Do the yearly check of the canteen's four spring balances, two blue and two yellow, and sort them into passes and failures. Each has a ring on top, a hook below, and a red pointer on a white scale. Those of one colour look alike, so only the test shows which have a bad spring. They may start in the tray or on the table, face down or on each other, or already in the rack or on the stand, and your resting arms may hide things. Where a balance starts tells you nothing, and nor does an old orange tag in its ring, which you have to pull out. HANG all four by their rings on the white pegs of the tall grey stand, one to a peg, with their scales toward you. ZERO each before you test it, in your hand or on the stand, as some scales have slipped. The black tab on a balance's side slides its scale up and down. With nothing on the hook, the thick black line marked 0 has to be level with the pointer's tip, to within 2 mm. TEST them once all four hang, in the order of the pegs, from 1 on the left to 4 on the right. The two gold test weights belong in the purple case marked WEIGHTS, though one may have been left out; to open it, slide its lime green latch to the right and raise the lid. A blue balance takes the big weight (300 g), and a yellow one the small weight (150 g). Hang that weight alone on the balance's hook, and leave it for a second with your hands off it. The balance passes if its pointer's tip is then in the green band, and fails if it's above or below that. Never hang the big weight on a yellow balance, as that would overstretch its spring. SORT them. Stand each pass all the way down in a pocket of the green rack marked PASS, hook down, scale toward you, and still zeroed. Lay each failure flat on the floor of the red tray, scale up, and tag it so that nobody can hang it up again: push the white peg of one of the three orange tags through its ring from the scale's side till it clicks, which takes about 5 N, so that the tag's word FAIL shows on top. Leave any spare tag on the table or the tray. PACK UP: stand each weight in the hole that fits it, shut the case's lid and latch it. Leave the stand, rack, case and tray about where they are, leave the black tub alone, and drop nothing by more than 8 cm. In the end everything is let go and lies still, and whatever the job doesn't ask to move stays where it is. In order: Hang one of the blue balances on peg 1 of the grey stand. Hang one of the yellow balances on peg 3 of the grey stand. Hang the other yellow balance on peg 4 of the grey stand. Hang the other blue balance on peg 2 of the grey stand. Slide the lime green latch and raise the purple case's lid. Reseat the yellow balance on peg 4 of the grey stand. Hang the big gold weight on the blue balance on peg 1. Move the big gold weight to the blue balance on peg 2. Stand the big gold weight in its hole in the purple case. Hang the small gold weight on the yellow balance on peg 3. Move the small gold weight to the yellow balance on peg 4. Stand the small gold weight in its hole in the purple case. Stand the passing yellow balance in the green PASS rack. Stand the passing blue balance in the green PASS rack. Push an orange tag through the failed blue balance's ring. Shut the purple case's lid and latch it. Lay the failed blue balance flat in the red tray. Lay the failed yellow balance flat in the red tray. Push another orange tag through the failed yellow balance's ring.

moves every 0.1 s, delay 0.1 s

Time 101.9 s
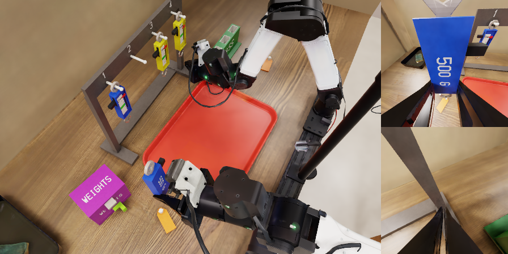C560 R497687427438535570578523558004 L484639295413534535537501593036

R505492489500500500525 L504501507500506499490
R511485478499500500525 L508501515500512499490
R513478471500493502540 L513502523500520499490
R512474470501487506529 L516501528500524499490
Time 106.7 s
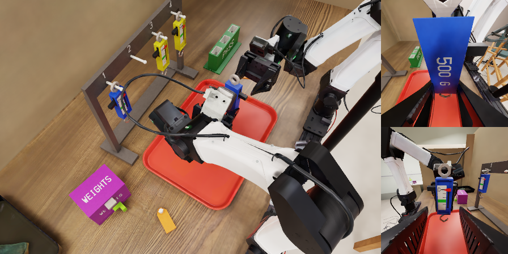C560 R533638359435494424424506564056 L527647351562527574577494437036

R492505493500501497500
R486509487499501496500
R487506489
R487503490501503501500
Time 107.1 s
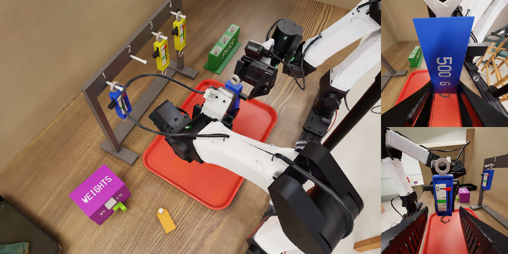C560 R530641356436496424424512563056 L528647351562527573577493437036

R488499490502503503500
R488499489502502502500
R491501494502502502500
R492500495502502502500
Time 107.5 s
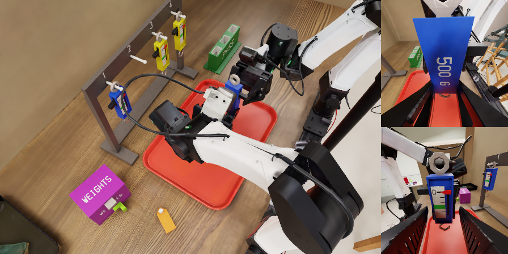C560 R526641352435496424425513564056 L528647351562527573577493437036

R493500495502501502500
R494499494502501502500
R498496496502501504500
R502492498502501505500
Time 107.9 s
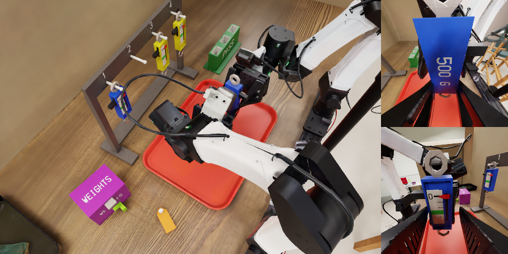C560 R525641350434496425425513565056 L528647351562527573577493437036

R502493499502500505500
R503493499502500505500
R503494498502500505500
R503494498502500505500
R503494498502500505500
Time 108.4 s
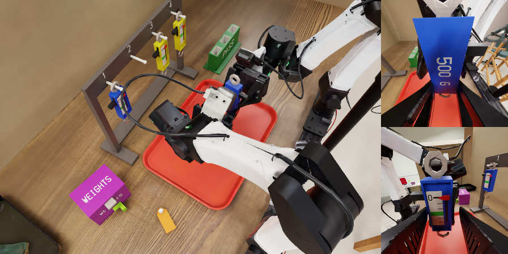C560 R524640350433496425426512566056 L528647351562527573577493437036

R503495499502499504500
R503496499502499503500
R502498499
R502499499501499501469
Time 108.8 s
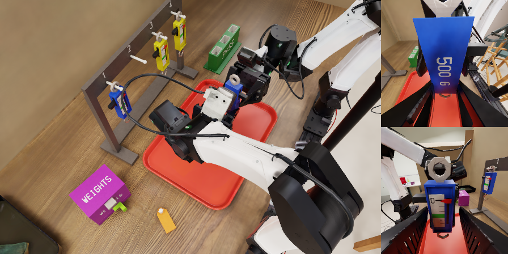C560 R525639350433494426425509566056 L527647351562528573577493437036

R501500499500499500469
R501501499500499500485
R500501501500500500490
R500501501500500500490
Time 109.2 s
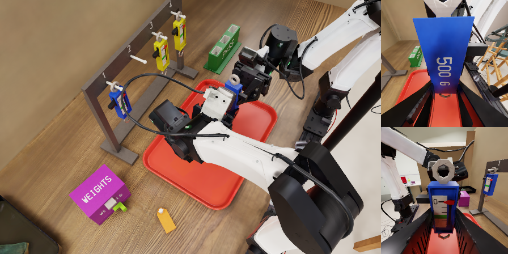C560 R525639350434494425425508565036 L527647351562528573578493437036

R500501500500500500490
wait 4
L500500500500500500520
L500500500500500500520
L500500499500500500513
R500502500
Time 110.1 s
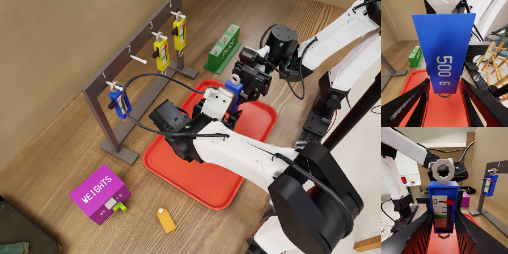C560 R525638350434494425425507565036 L527647351562528573577493437055

hold
hold
L489497491500498500500
L479494482500497500500
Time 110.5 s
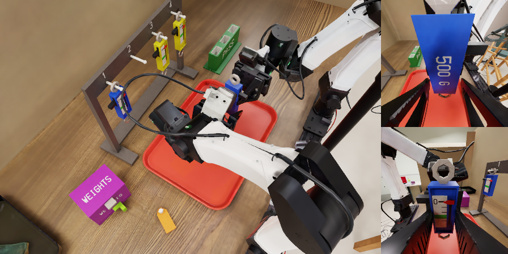C560 R525638350434494425425507565036 L528647350562528573577491437055

L469495476503495503500
L465497474506495508500
L476500483507498510500
R494502502500505499490 L476507484507494512511
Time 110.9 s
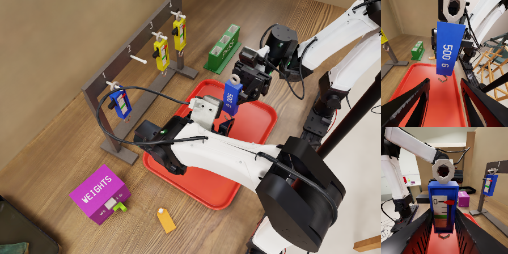C560 R525638350434494425425507565036 L520645342559528575580483443055

R487502503500510499490 L474515480503488509511
R485501505500512500490 L477517478499486504505
R479499508501518501490 L481521476496484501500
R473500510501523501490 L479524475494481500500
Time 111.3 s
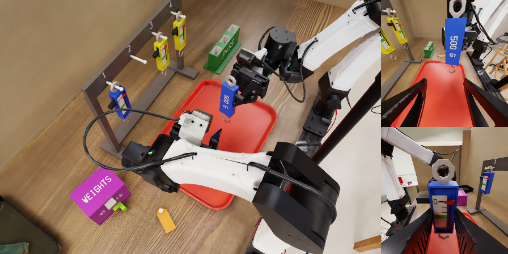C560 R523640350430496429429509570036 L511648337547528583588494452065

R477498510501520502490 L486521479493485497500
R474496514501522502490 L486523479491483495500
R470497515501525501490 L481527477492480496500
R475496513501520501490 L486522480492483495500
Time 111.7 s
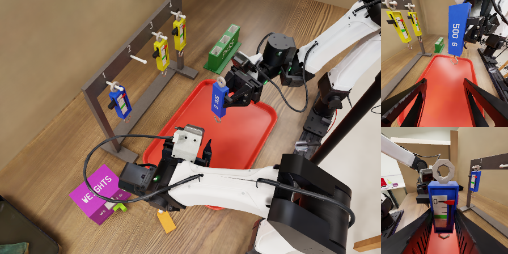C560 R517642351418497442442509581036 L503654331531531590595498468065

R472491515501523503490 L486524479492482492500
R470489516502525503490 L482527477492480494500
R475489513501520503490 L486524479493483494500
R474489517501523503490 L486525479493481493500
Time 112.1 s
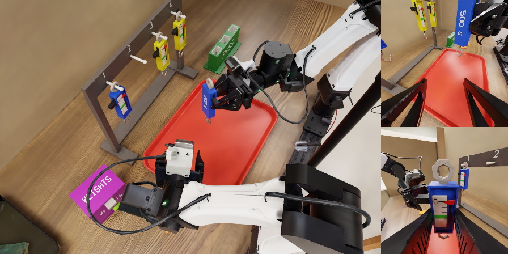C560 R510643352408500461461507592036 L496661325512535593599496489065

R472489517501525503490 L481527476493479495500
R477488514501520503490 L487523480493482494500
R476488517501523503490 L486525478493481493500
R474489517501525503490 L481527476493478495500
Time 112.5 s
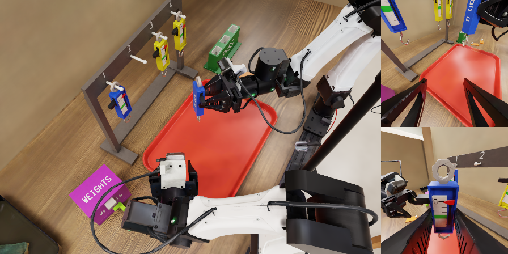C560 R503643355402501478478506597036 L489666320496538592600497506065

R479489513500520502490 L486524479494481494500
R479490516500523502490 L486526477494479492500
R477488517500525503490 L481527474494477494500
R481488513501520503490 L486523478495481494500
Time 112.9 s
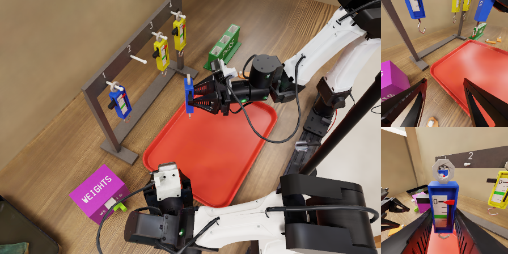C560 R497644357400502495495504600036 L483671314480541589598499522065

R482490516501522502490 L487527477495479492500
R479490516501525502490 L482531473495476493500
R475491514501528502490 L479536467495471492500
R477492516501529502490 L480537466495471490500
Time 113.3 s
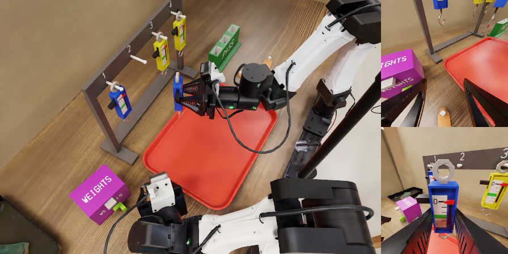C560 R489644359402502518518502598036 L475676307460542581590503543065

R486491516500523502490 L488530473497477490500
R489491516500521502490 L490527475497478491500
R489490514500519502490 L490525477497480493500
R488491511500517502490 L491525477497480493500
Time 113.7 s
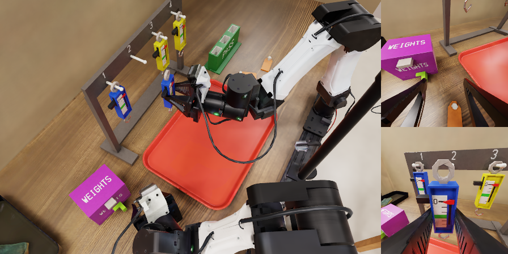C560 R485644362407502536536500593036 L470681302448545573582502557065

R490493509500515502490 L493524478497482493500
R494493507500511502490 L497519482498485493500
R495493507500508501490 L498516487498488494500
R494493507500505502490 L498515492498490495500
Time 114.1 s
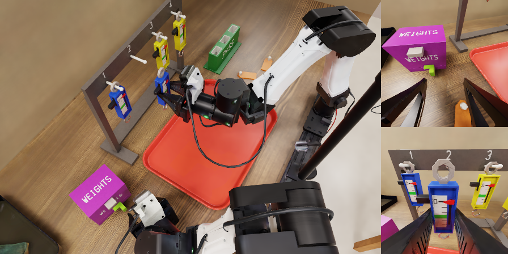C560 R482644364412501547547499588036 L466685298440547565574502567065

R492492507499504502490 L498515494498491496500
R491493507499503502490 L499515495499492496500
R491492509499503503490 L499515497499493496500
R491492511499503503490 L500515497499493495500
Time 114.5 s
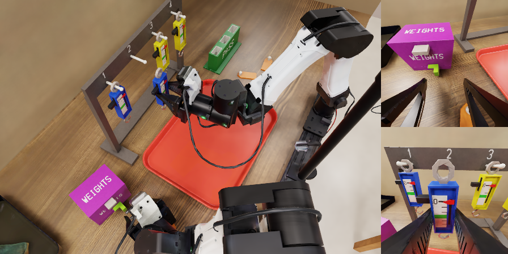C560 R480644364412502548548498588036 L464687298437547562571502570065

R492493510499503502490 L501513497499494496500
R494491506499502503490 L501509495499494497500
R495491504499502503490 L502508495499495497500
R496492504499501503490 L503507495499495497500
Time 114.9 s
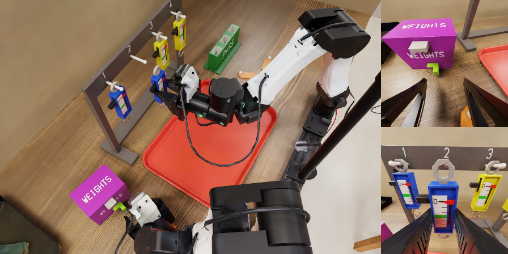C560 R479644366413502550550498587036 L463688298437548561570501572065

R496492504499501503490 L503507496498496497500
R496491504499501503490 L503507496498496497500
R496492503 L503506496499496498500
R498494502 L503505497499497498500
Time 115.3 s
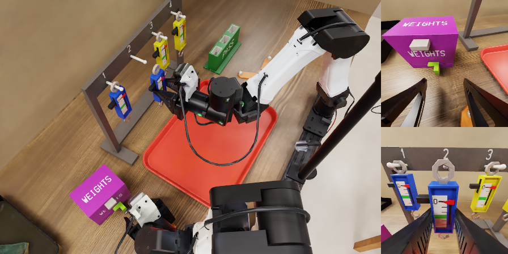C560 R479643367414501550550500586036 L463690297436550558568501574065

R499498501 L502503498
hold
hold
hold
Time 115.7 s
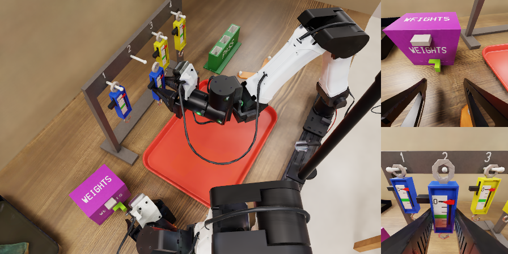C560 R478643367414500551551500586036 L463690297435550557566501575065

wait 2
R493499504500501499490 L495503507501501500500
R487499509 L489507513
R489500508 L484510515
R495502504 L477507514501500502500
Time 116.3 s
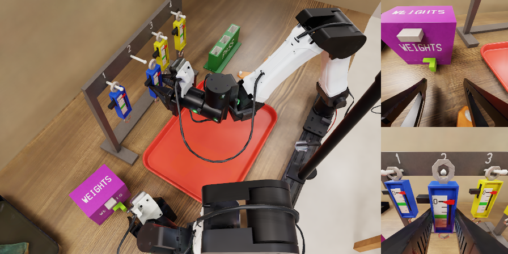C560 R476642369415500552552501585036 L464693300437552558568499573065

R498503498 L477503510
R499503497 L480502508
R499503498 L485499504
R500503498 L488498502
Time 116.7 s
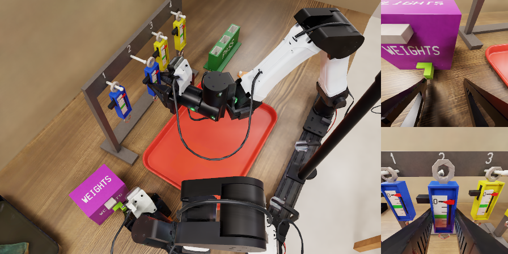C560 R475642370415500552552501585036 L460696303438551559568498574065

R500502498 L489497502
R500501498 L489497502499501503500
L489497502499501503500
L489497502499500503500
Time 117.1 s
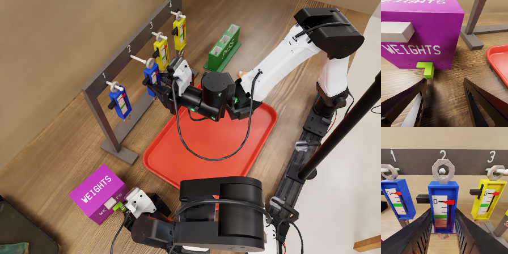C560 R475642370415501552552500585036 L460696303437551559567497574065

R492500503 L490497501498500503500
R484500508 L493497501
R479501512 L499499499499500501460
R479501515 L502500499500500500460
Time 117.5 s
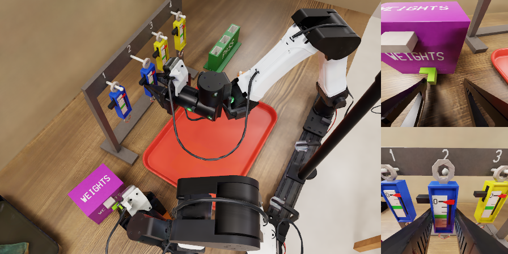C560 R472642371414501552552499586036 L457695304436550558567500574055

R486500509 L503500499
R494499504 L503500500501501499513
R498499501 L503500500501501499514
L503500501501501500507
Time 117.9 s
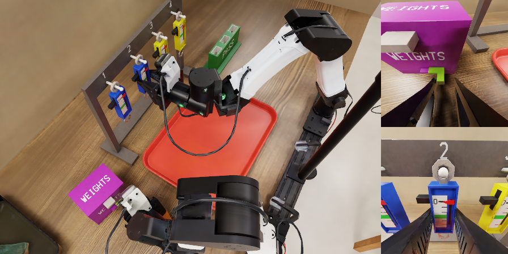C560 R468643373414501552552499586036 L457695304436550558567501574036

L502499501
R499500502 L502499501
R500500502 L502500500
L510492490501499500500
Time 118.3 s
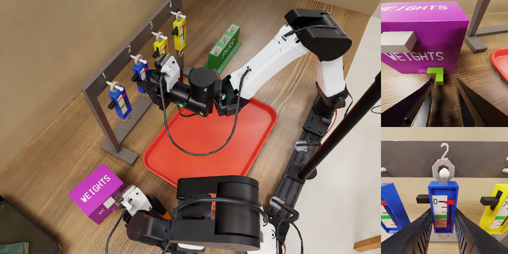C560 R468643373414501551551500586036 L457695304436550559568500573039

L518484480502498500500
L514482482
L501472484505500509514
L496471485508501512514
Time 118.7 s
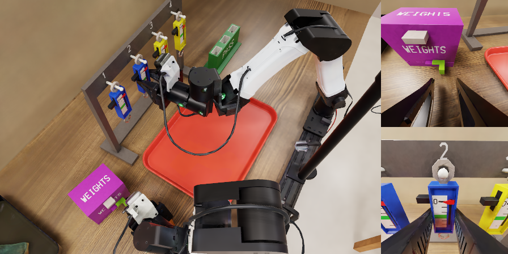C560 R468643374414501552552500586036 L461692299435549558566498575043

L495474487508501510507
L496476491508503509500
L496476493508503508500
L495477492508502508500
